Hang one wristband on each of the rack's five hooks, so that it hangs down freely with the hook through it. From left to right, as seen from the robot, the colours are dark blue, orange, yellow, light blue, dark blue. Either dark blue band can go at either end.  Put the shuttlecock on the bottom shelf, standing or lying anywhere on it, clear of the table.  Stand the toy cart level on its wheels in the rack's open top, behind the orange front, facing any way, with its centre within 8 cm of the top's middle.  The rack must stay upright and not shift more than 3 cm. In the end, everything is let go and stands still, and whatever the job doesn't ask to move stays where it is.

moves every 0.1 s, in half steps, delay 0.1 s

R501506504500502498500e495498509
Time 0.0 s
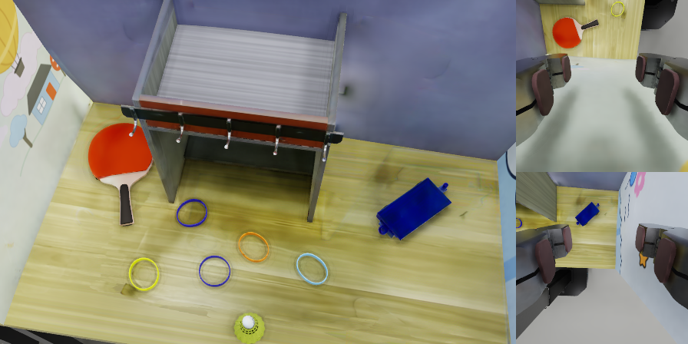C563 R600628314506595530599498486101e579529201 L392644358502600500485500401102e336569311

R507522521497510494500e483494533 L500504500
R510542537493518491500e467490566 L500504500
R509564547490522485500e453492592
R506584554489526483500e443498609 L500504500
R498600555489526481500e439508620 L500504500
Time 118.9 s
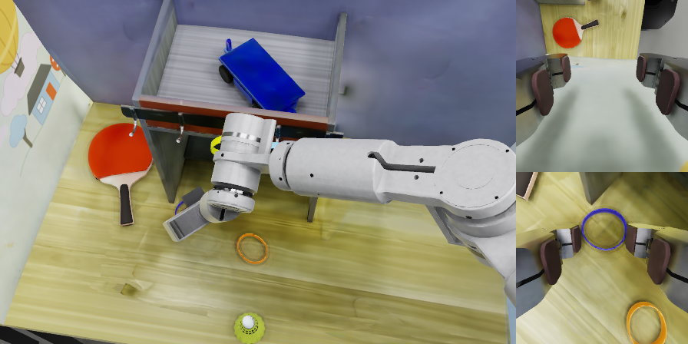C563 R463768362477591534584501554077e556624310 L393644358502600500484500401102e336569311

hold
hold
hold
hold
hold
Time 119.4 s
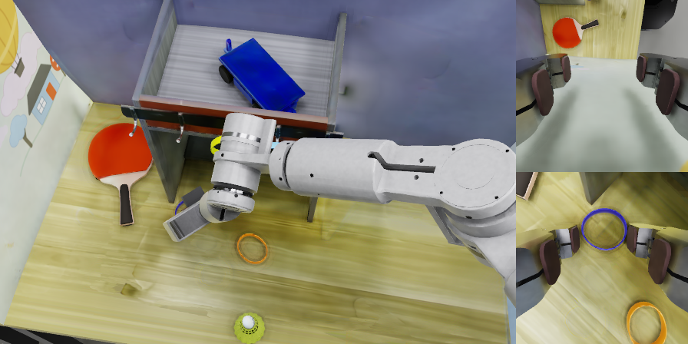C563 R463768362477591534584501554080e556624310 L393644358502600500484500401102e336569311

hold
hold
hold
hold
hold
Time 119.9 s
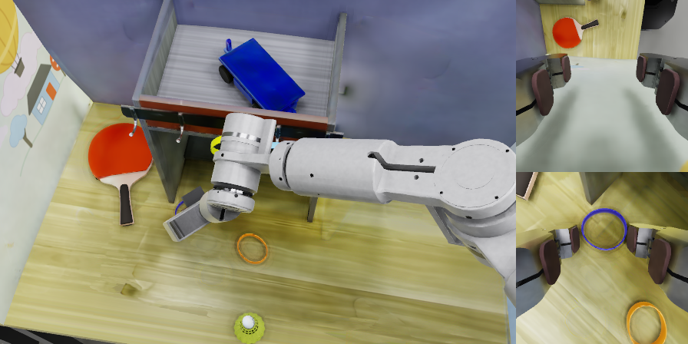C563 R463768362477591534584501554079e556624310 L393644358502600500484500401102e336569311

hold
hold
hold
hold
hold
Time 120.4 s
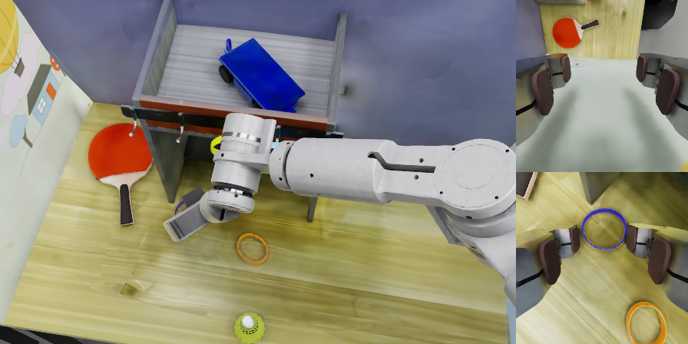C563 R463768362477591534584501554077e556624310 L393644358502600500484500401102e336569311

hold
hold
hold
hold
hold
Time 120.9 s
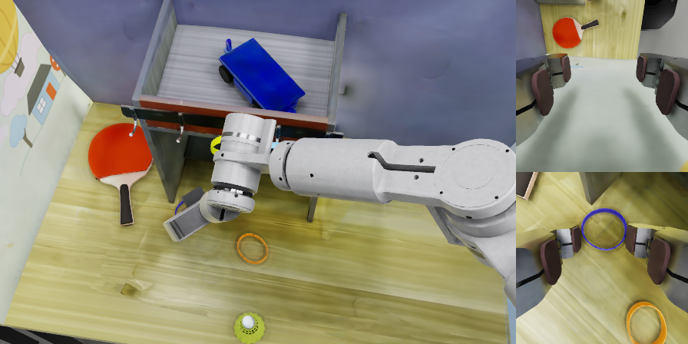C563 R463768362477591534584501554077e556624310 L393644358502600500484500401102e336569311

hold
hold
hold
hold
hold
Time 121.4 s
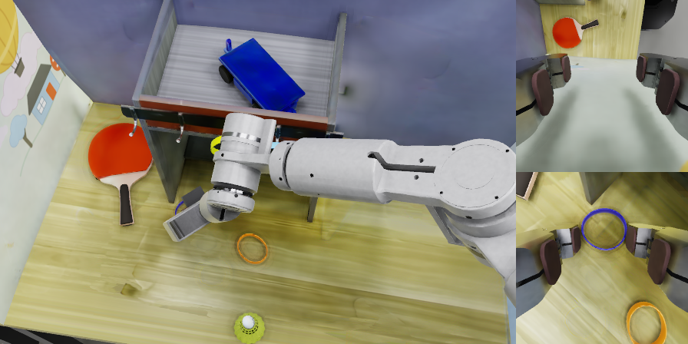C563 R463768362477591534584501554080e556623310 L393644358502600500484500401102e336569311

R500490500
R500478500
R497482507500498500460
R494490511500498500460
R492494511500500500485
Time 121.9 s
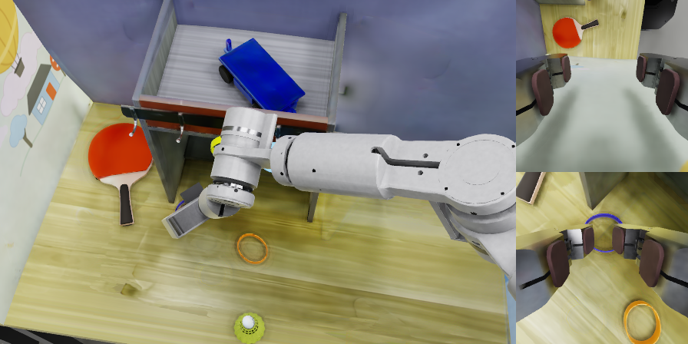C563 R463765364477591534584501555024e557622310 L393644358502600500484500401102e336569311

R492492513500502500495
R495496507500500502507
hold
R500510500
R500520500
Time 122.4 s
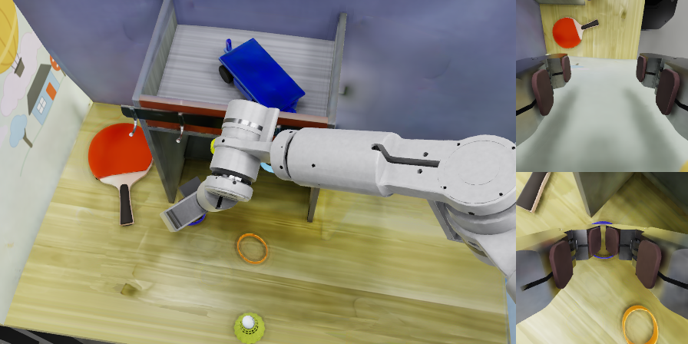C563 R462764366476591534584501554019e556623310 L393644358502600500484500401102e336569311

R500522498
R500518498
R503510493
R504506489
R508502483
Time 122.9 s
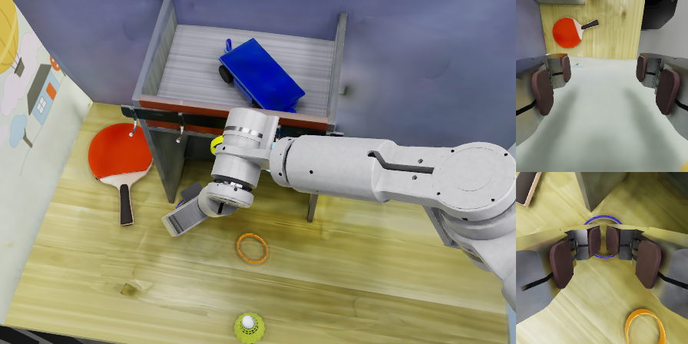C563 R462768365476591534584502555020e556625309 L393644358502600500484500401102e336569311

R511500478
R513500478
R511500478
R513500476
R513500476
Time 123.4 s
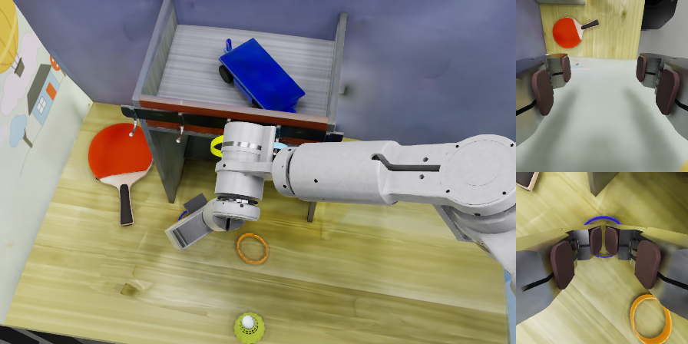C563 R464769358476591534584502555021e558622310 L393644358502600500484500401102e336569311

R513500476e515506504
R511500476e517512506
R508502474
R510500474
R511500476
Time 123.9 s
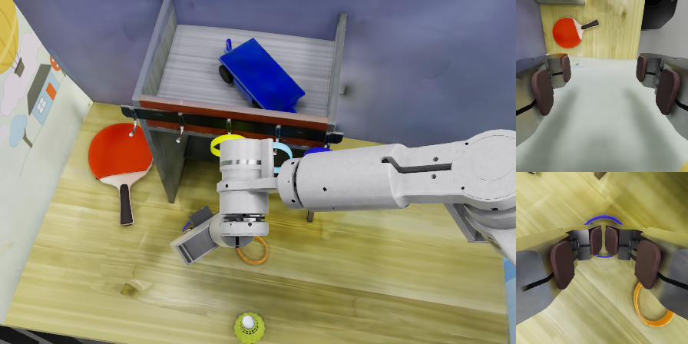C563 R467768352476591534584502555020e561621311 L393644358502600500484500401102e336569311

R511500478e510506502
R511500476e515512504
R510500474
R510500474
R511500476
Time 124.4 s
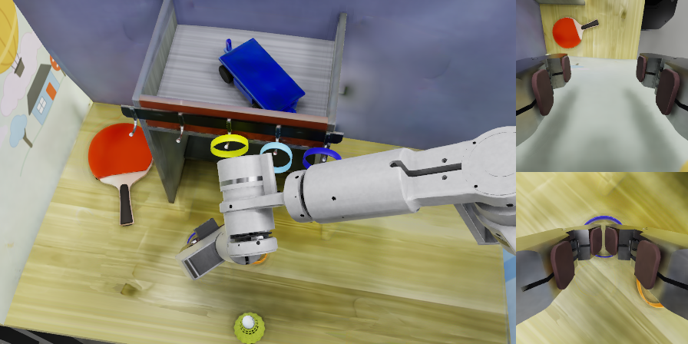C563 R470768346476591534584502555020e563621312 L393644358502600500484500401102e336569311

R513500476e512512502
R511500476e515516504
R508502473
R511500476
R510500474
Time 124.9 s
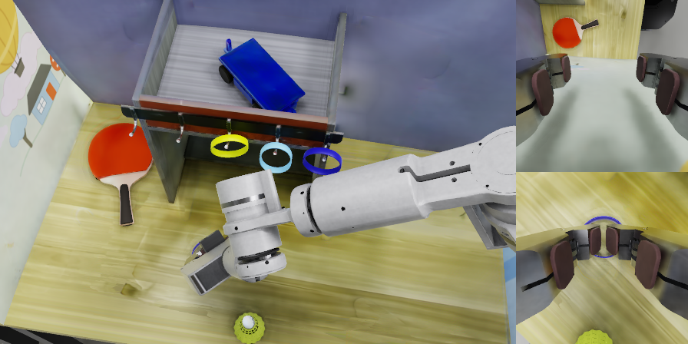C563 R473769338476591534584502555021e566622312 L393644358502600500484500401102e336569311

R511500476e510516502
R511500476e514520502
R513502476
R506500485
R506500487
